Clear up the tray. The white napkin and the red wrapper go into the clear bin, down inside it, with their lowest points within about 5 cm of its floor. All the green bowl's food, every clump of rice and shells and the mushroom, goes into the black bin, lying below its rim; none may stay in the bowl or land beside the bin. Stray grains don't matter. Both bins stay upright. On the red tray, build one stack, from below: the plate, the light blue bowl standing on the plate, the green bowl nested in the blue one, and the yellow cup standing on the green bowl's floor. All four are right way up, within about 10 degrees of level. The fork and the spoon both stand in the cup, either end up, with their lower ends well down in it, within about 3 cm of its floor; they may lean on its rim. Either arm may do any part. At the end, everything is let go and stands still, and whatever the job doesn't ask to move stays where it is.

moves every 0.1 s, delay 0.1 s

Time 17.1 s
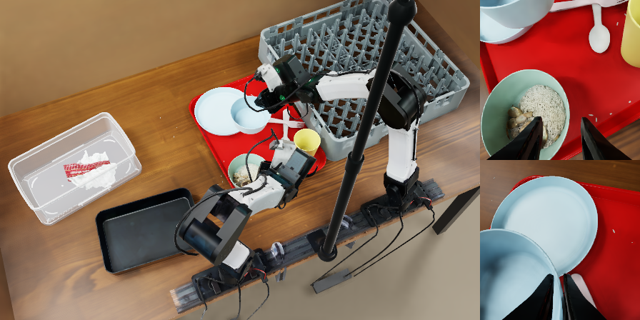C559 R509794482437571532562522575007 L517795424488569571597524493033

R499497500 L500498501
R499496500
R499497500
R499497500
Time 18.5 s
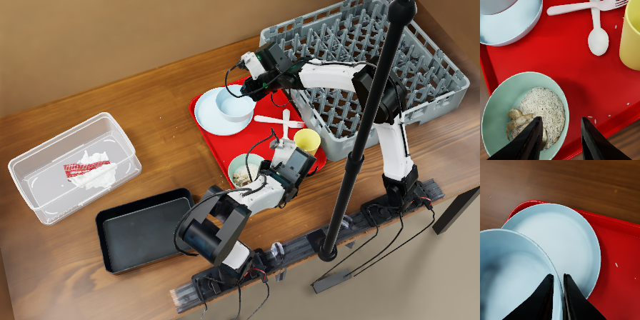C559 R497791492441574533565520573007 L517795424488569572597524493033

R488534521499511495494
R496542512500508497494
R501545505499506497494
R505547500498505496494
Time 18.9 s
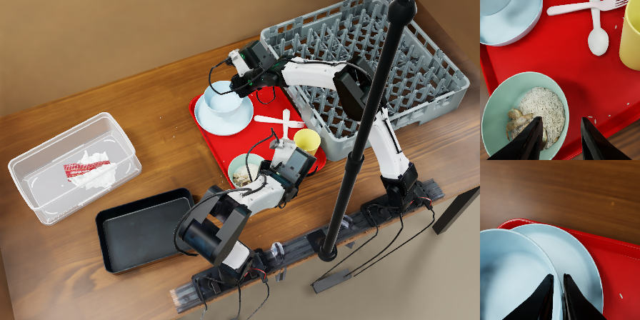C559 R490797499445575538570517569007 L517795424488569572597524493033

R507538496497504495494
R508529495496504495494
R508523495497503495494
R508522495497503496494
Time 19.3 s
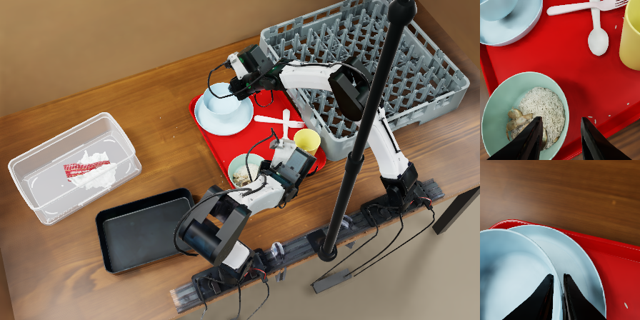C559 R489801500445574539571517568007 L517795424489569572597524493033

R507522495497503496494
R508522495497503496494
R508522495497503496494
R508522495497503496494
R507520496497503496494
R504516497498502497494
R503510499
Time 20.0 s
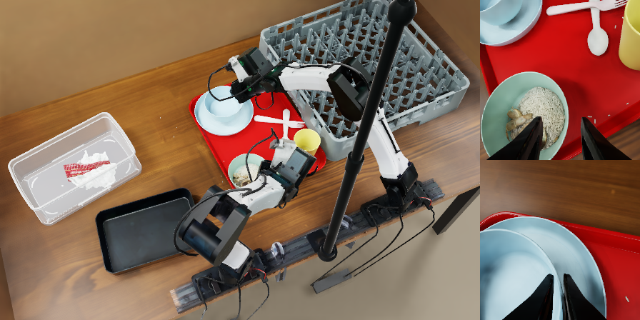C559 R491804499447576539573517566007 L517795424489569572597524492033

R502505499
hold
hold
hold
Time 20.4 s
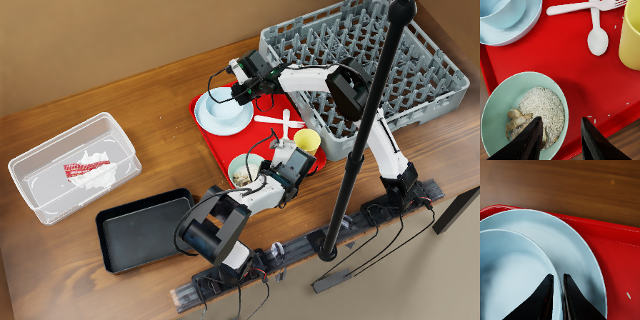C559 R491806499449577539574516566007 L517795424489569572597524492033

R500500500500500500522 L501506504
R500500500500500500522 L501512509
R499500500500500500516 L498523511
L493533510496500503500
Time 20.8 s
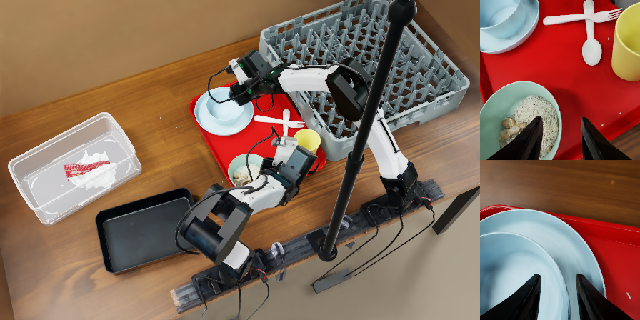C559 R491806499449577539574516565027 L519794427491566574597521493033

R501470499502500502500 L489539503495500504500
R503440498504500505500 L486543495493500505500
R511423493505500505500 L483545489492500506500
R514408491507500508500 L483542488492500506500
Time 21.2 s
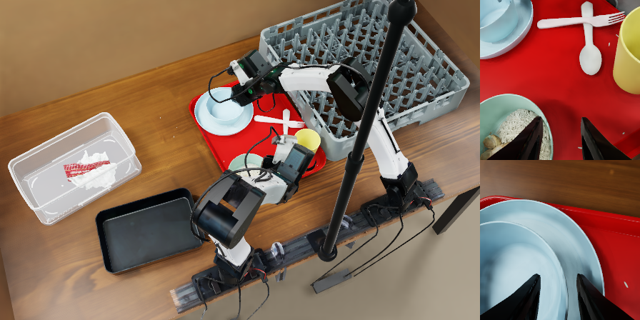C559 R493804497451579537574516565028 L520800432493564576598519493033

R532421484506500507500 L484534488493500505500
R549445478504500504500 L486526487493499505500
R563466475 L487520488494499504500
R568472477 L488519489494499504500
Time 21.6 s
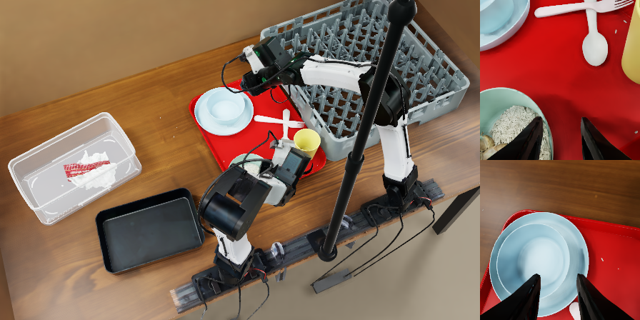C559 R503784490447575540574517566028 L519805432492565575598521492033

R558483485500499500500 L488519488494499504500
R543494488499498498500 L488519489494499504500
R523499493499497498500 L490515491495499503467
R512499495499497499500 L494509495497499502467
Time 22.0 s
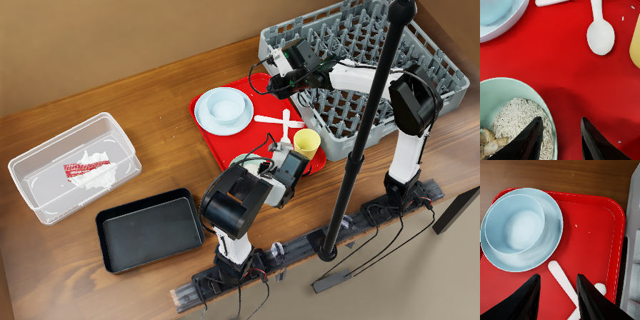C559 R521782484450577540575516564028 L517808430490568573597522492021

R505491499501497501500 L497504497499500501490
R505489501501498502500 L498504497499500501495
R505489501501498502500 L498504497499500501495
R505489501 L498504497499500501495
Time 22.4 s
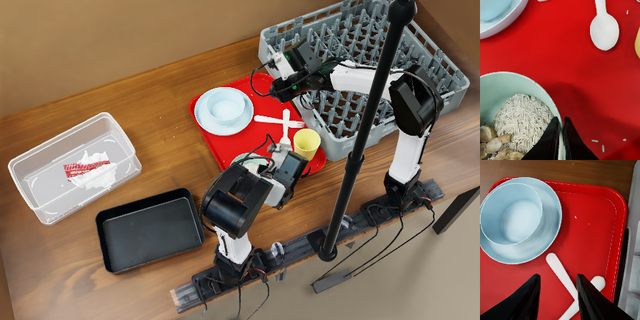C559 R522783484450578538575516564028 L516808430490568573597523492006

R504489500502498502500 L500476502501500499495
R502492500 L502448508504500497495
R501497499 L504430511506499496495
L509419518510499494495
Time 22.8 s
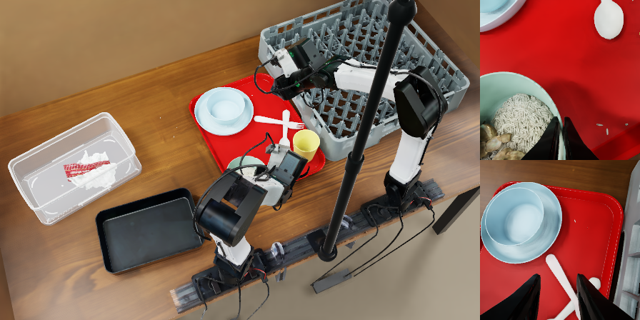C559 R523780484448576539573516566028 L514805427488572568596525490006

L496432515509493495495
L480448508507487497495
L470469505505482498495
L468480505506480499495
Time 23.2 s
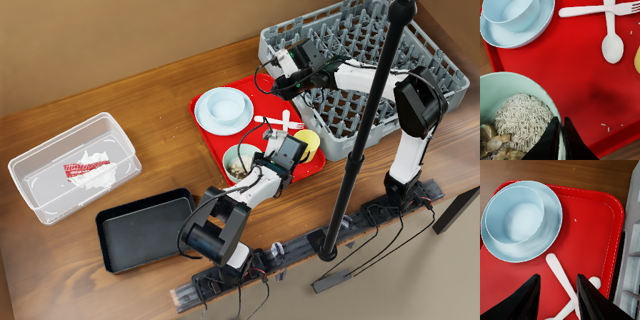C559 R523781484448577538573516566028 L511791428484573567597525495006

L479481508508485498495
L489480509508490498495
L495480509508494499495
L497480508507495499495
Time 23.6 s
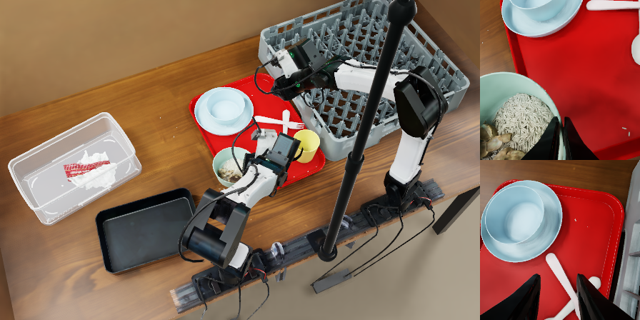C559 R523781483448577538573516566028 L505791427477573564597525507006

L497480508507496500495
L498480508507496500495
L499481509507497499495
L500485507506498499495
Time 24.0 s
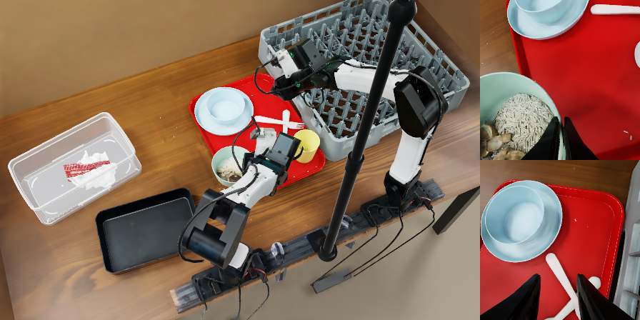C559 R523781483448577538573516566028 L504790428475571566596525510006

L500491503503499499495
L500496502
L501498501
hold
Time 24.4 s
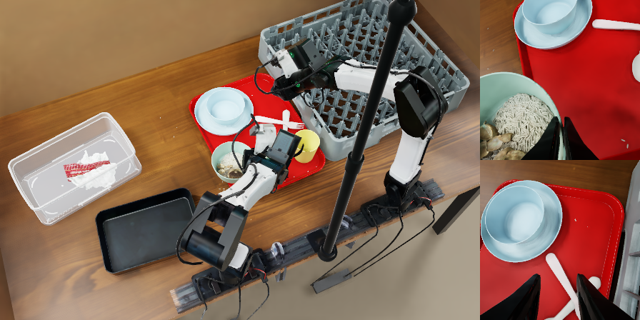C559 R523781483448577538573516566028 L504787429474569568596524512006

hold
R504490490504499501500 L490491495503495495495
R509481479508499502500 L479482491506490489495
R515485461511497500500 L462482482507482482495
R516496447512495498500 L453490475505477477495
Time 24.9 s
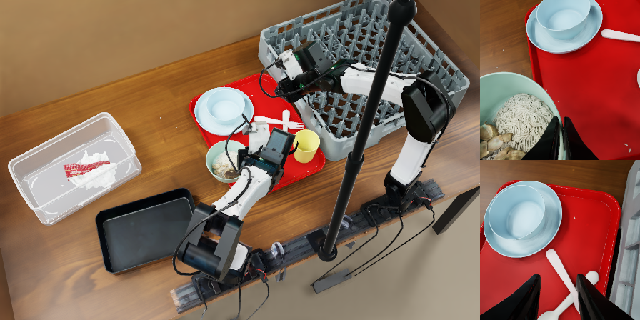C559 R526778480447574541573515567028 L498781428473566570596517522006

R520511437511494494500 L447501469502473473495
R523517435511494492500 L447510466499473471495
R524515439512495492500 L451517467497474468495
R523512443512497493500 L456521471496476466495
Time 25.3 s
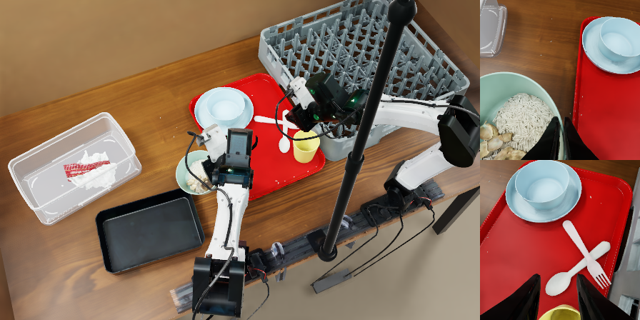C559 R533779457444570544566504575028 L475775418463568563582491557006

R520517457509500491500 L469517480501482463495
R519525468506502488500 L479508490509487462495
R513520486504504491500 L489503500515493461495
R509512496503505494500 L496504505518497460495
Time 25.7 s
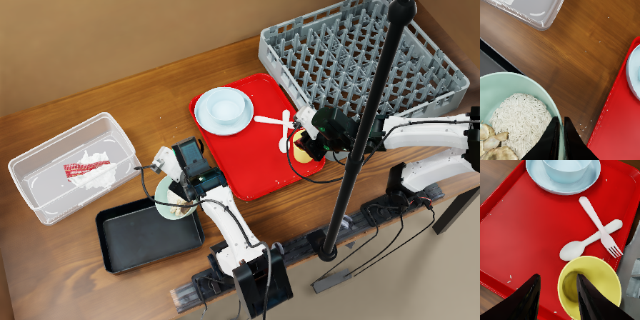C559 R538784441447571547560492580028 L457778407466578553551468580006

R505503502502505498500 L499506507521499460495
R503503500501503498500 L499504507523500460495
R502504499 L497502505525499461495
R502504498 L494499504527499463495
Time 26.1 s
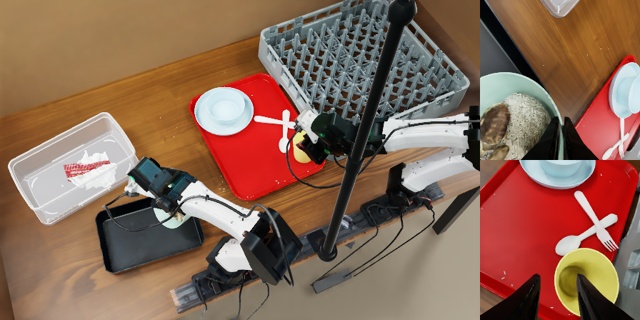C559 R539785441449570550562489578028 L450782404484579560524445580006

R502504499 L492497503528498464495
R501504499 L489495502529496465495
R500503500 L486494500529494467495
R500502500 L484493497529492468495
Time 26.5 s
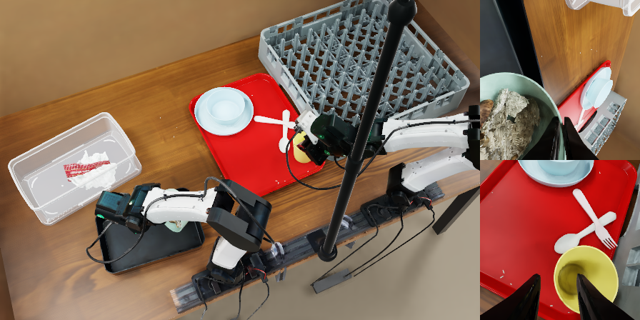C559 R540786440451571551562488577028 L444786399507567574483428567006

L483493495529491470495
L481494494529490472495
L482494496526490479495
L483494498523491486495
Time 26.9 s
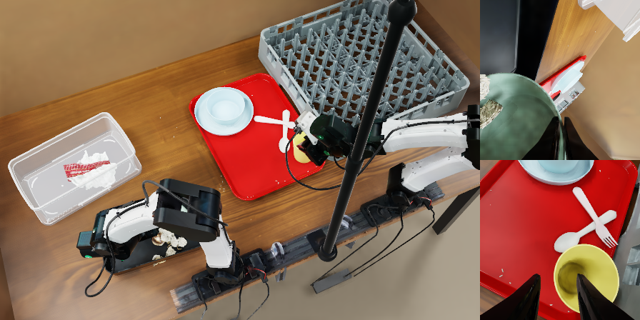C559 R540786440451571550562488577028 L439788394519547586447431549005

L489492503517493493495
L492493505513495498495
L495493506510496499495
L496494506509496498495
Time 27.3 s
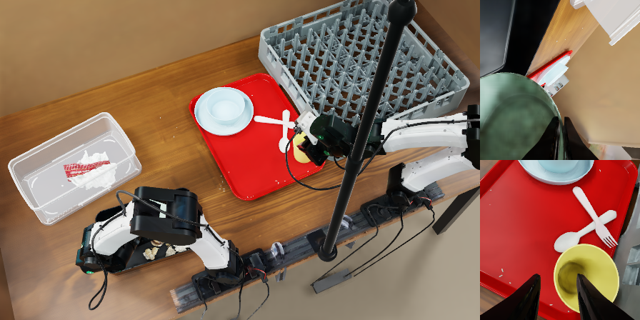C559 R540786440451571550562488577028 L436788393518537591441430540005

L498495505508496497495
L498496505508496496495
L499496504507496497495
L499497503506497497495
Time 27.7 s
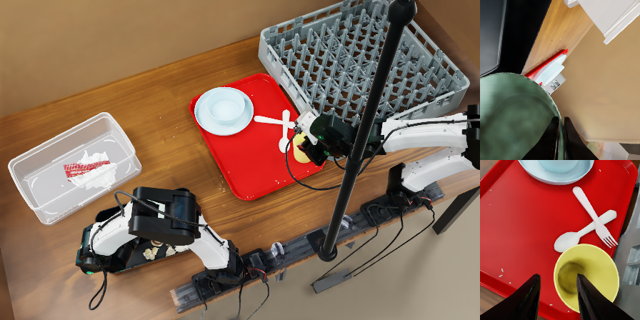C559 R540786440451571550562488577028 L435787394517534593440429537005

L501497502504498498495
L502500501
L502501501
L503502500
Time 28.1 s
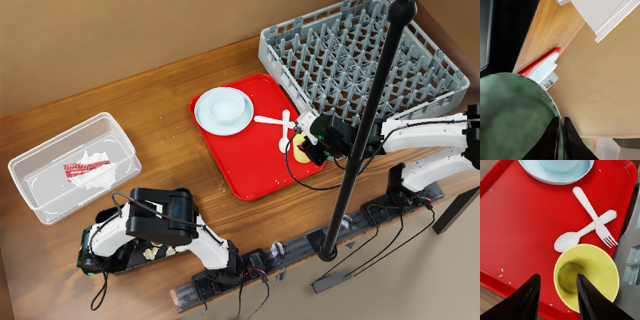C559 R540786440451571550562488577028 L435786395515529594439428532005

L503502500
L502502500
hold
hold
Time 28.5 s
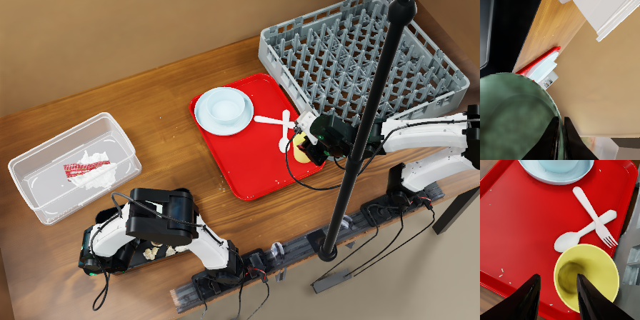C559 R540786440451571550562488577028 L435786395516529594438429532005

hold
L504494503496502509495
L508487506494504517495
L517481513489508525495
L523481518485512530495
L529486520481513531495
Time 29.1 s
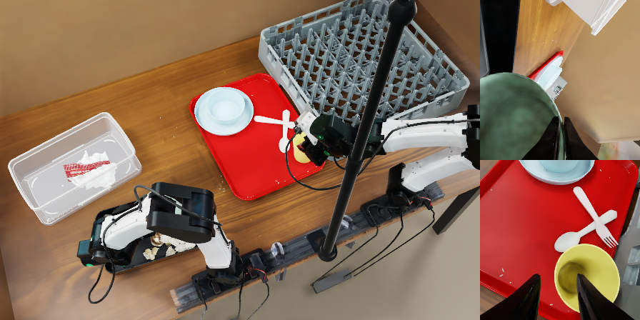C559 R540786440451571550562488577028 L437783397512537592457418538005

L530490519479511531495
L530491516478510532495
L529492514478508533495
L527495514479508534495
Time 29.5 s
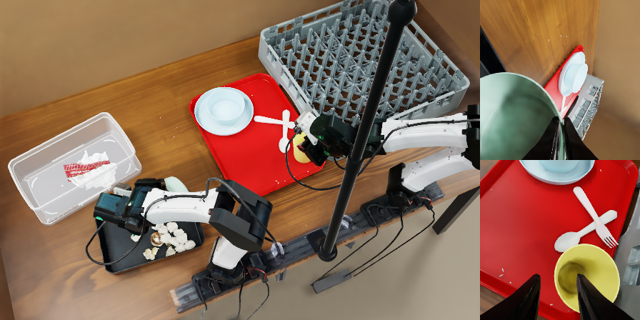C559 R540786440451571550562488577028 L448777405509556582498417556005

L525497515480508535495
L521506524481510535495
L518514533482512535495
L516517542485514535495
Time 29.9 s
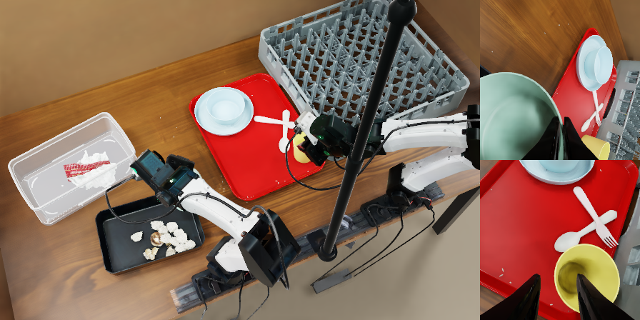C559 R540786440451571550562488577028 L460776415502569572540434563005

L514516548489515537495
L512512553492517538495
L512507556494519540495
L511500561497522542495
